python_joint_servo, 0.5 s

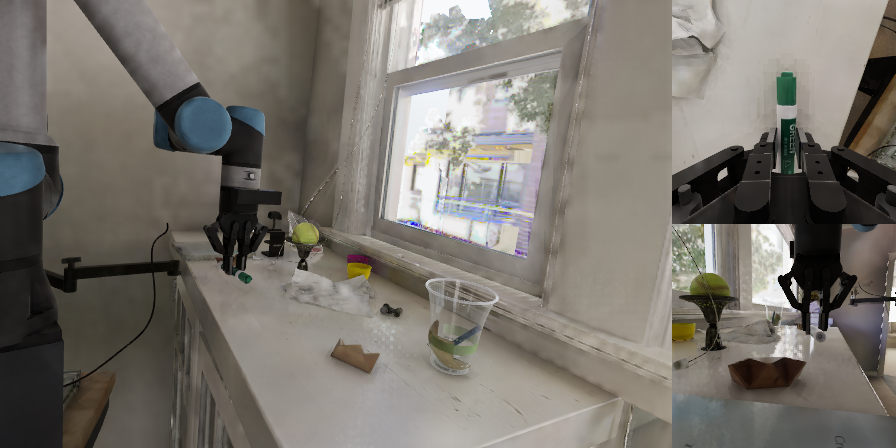R joints -197 -90 141 -140 -90 77, 370 27 46, 0 0 -100, -100 6 0, 16. Camera -32 -631 248, 71 69 -13, 70 -70 11
arm.servo_j([-3.434, -1.579, 2.455, -2.443, -1.574, 1.339])
arm.gripper.move(0.016)

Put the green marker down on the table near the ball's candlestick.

arm.servo_j([-3.426, -1.518, 2.478, -2.528, -1.574, 1.373])
arm.gripper.move(0.030)
